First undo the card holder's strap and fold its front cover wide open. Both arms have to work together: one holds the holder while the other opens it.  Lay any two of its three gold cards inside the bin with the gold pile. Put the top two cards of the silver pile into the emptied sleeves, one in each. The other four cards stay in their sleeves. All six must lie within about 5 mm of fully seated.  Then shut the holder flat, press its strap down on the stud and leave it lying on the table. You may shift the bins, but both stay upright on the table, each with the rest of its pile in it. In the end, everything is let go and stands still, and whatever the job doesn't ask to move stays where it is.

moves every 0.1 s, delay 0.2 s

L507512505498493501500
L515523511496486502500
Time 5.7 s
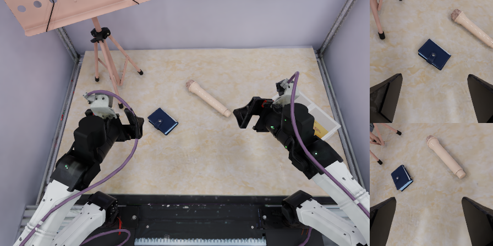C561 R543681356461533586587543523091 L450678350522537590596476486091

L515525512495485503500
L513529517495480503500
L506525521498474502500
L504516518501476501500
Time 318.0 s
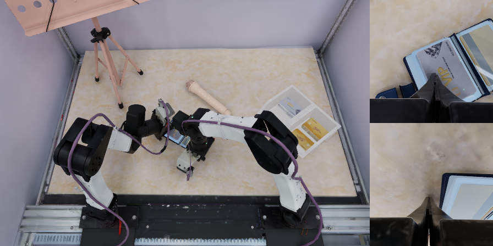C561 R511743352506600501414505551000 L483733372576544548553500415000

R483503507500500505500 L499507495
R485503506500500505500 L499507495
R486501504500499506500 L499507495
R487498503500499506500 L499507495
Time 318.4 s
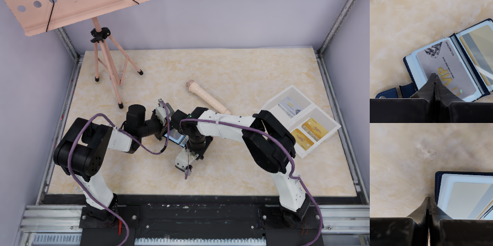C561 R510743353507600502415505552000 L483733372576544548553500415000

R487496503501499507500 L499507495
R487494503501499508500 L499507495
R486491503502499509500 L499507495
R486487504503499510500 L499507495
R486484504503499511500 L499507495
R485480504504499512500 L499507495
R484477505504499513500 L499507495
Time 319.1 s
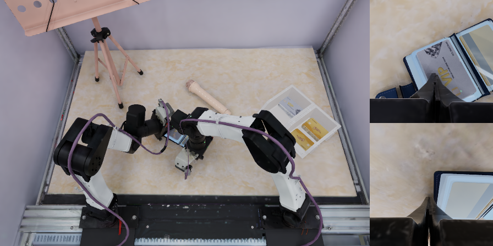C561 R510743353506600502415504552000 L483733372576544548553500415000

R482473506505499514500 L499507495
R481471507505499515500 L499507495
R481470507506499515500 L499507495
R483474506504499513500 L499507495
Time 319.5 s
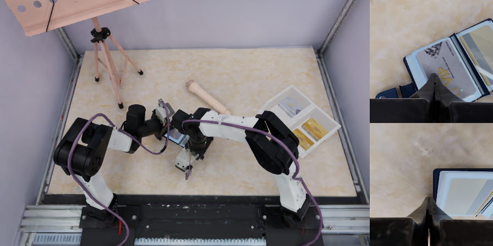C561 R509741354501600505415499552000 L483733372576544548553500415000

R484478505504499511500 L499507495
R485482505503499510500 L499507495
R486483505502499509500 L499507495
R487483504502499509500 L499507495
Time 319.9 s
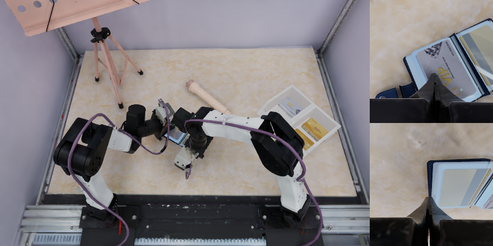C561 R508739354498600507415495552000 L483733372576544548553500415000

R487483504502499509500 L499507495
R488483504502499508500 L499507495
R490487504502499506500 L499507495
R494493503501499503500 L499507495
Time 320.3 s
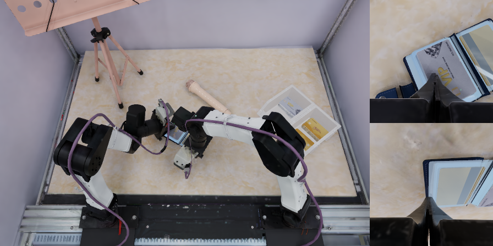C561 R506736354493600507415490552000 L483733372576544548553500415000

R497499503 L499507495
R498500502 L499507495
R498500503 L499507495
R498500502 L499507495
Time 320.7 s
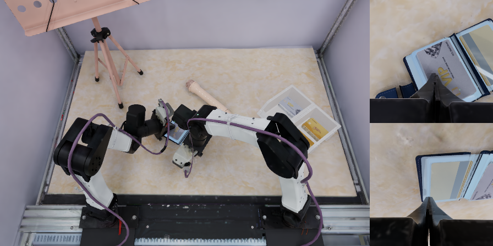C561 R505735354490599508415488552000 L483733372576544548553500415000

L499507495
R501502500 L499507495
R502503500 L499507495
R502503500 L499507495
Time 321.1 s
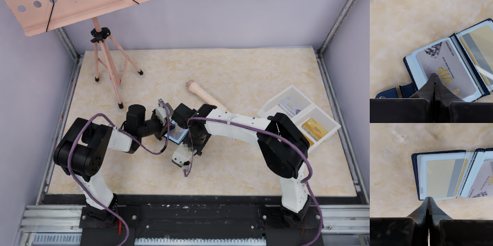C561 R504734355489599509415487551000 L483733372576544548553500415000

R502503500 L499507495
R501503499 L499507495
R501503499 L499507495
R501503499 L498507496
R501502499 L496507497
L495507498
L494507498
L494507498
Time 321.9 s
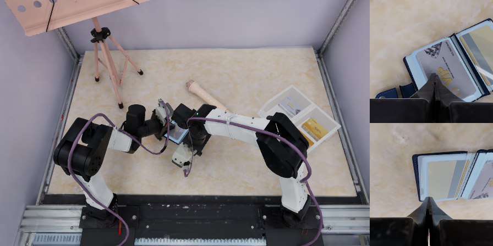C561 R505735355490599508415487551000 L483733372576544548553500415000

L493507499
L494507498
L494507498
L494507498498500502500
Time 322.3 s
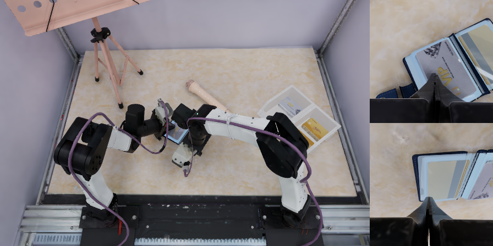C561 R505735355490599508415487551000 L483733372578543546551499414000

L494507498498500502500
L494507498498500502500
L494507498498499502500
L494507498497499502500
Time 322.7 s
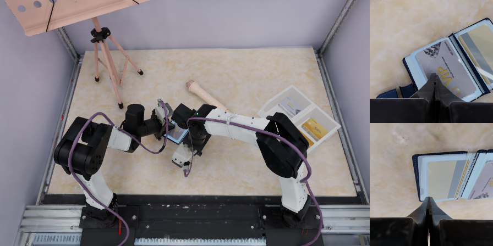C561 R505735355490599508415487551000 L483733372578543546551500414000

L494507498497499502500
L494507498497499502500
L494507498497499502500
L494507498497499502500
L494507498497499502500
L494507498497499502500
R499500501501500501514 L495506498497499502500
R499500502501500501514 L496506497497499502500
R499500502501500502527 L497505496497499502500
R498501502501500502515 L498504496497499502500
R497501502501499502523 L498505496497499502500
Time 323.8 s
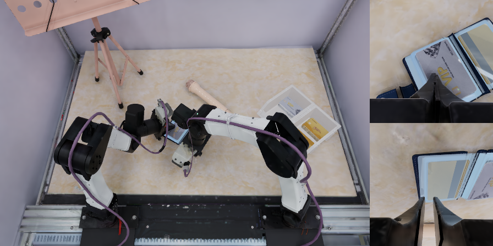C561 R505735355490599508415487551018 L483733372578543546551500414000

R497501503502499503514 L496505497497499502500
R497501503502499503524 L496504497497498502500
R497502503502499503515 L496505497497498502500
R499505502502499503517 L496505497497498502500
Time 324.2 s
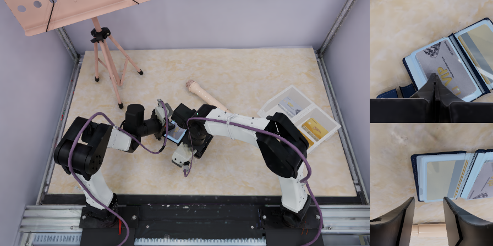C561 R504734356489599509415486551045 L483733372578543546551500414000

R500508502501499502508 L496504497497498502500
R501512501501500502506 L496504497497498502500
R500513501 L496505497497498502500
R501515501 L496505497497498502500
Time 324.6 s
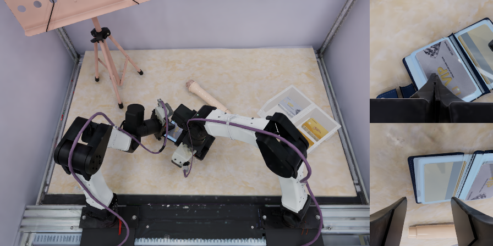C561 R503735356488599510415485551062 L483733372578543546551500414000

R502513501 L496505497497498502500
R501510501 L496504497497498502500
R501508501 L496505497497498502500
R502511501 L496505497497498502500
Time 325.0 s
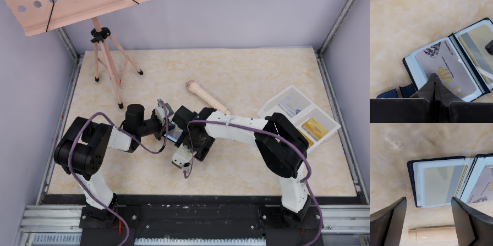C561 R503737356487599511415483551062 L483733372578543546551500414000

R502514500 L496504497497498502500
R503514500 L495505497497498502500
R503515500 L496505497497498502500
R502514500 L496504497497498502500
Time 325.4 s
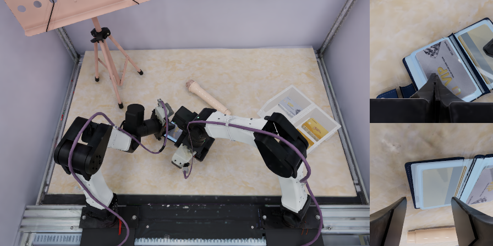C561 R503739356487599511415483551062 L483733372578543546551500414000

R502512500 L496505497497498502500
R502510500 L496505497497498502500
R503509500 L496505497497498502500
R503508500 L496505497497498502500
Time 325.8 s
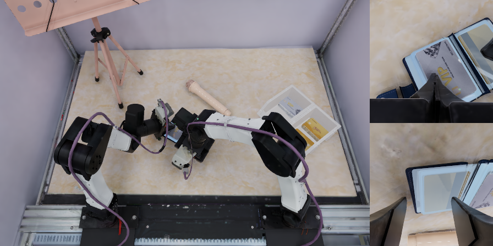C561 R503740356487599511415483551062 L483733372578543546551500414000

R503508500 L496505497497498502500
R503507499 L496505497497498502500
R502506499 L496505497497498502500
R501504499 L496505497497498502500
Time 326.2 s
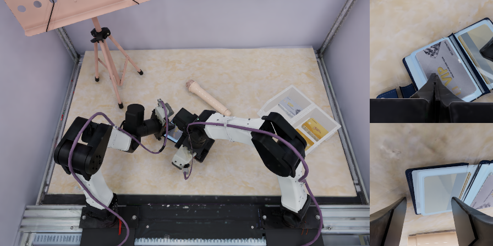C561 R504741356487599511416483551062 L483733372578543546551500414000

R500503500 L496505497497498502500
R500503500 L496505497497498502500
R500503500 L496505497497498502500
R500503500 L496505497497498502500
R500503500 L496505497497498502500
R500503500 L496505497497498502500
R500503499 L496505497497498502500
R500503499 L496505497497498502500
R500503500 L496504497497498502500
R498503501 L496505497497498502500
R496503502 L496505497497498502500
R494503503 L496505497497498502500
R492502504 L496505497497498502500
R490502506 L496504497497498502500
R489502506 L496505497497498502500
R489502505 L496505497497498502500
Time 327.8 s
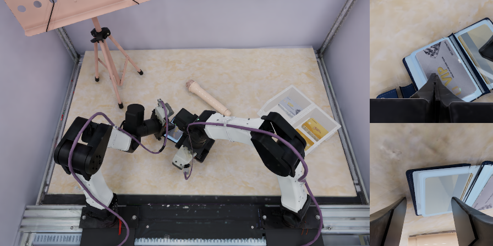C561 R503742357487598511416483551062 L483733372578543546551500414000

R490502503 L496504497497498502500
R492502501 L496505497497498502500
R493502501 L496505497497498502500
R493502501 L496505497497498502500
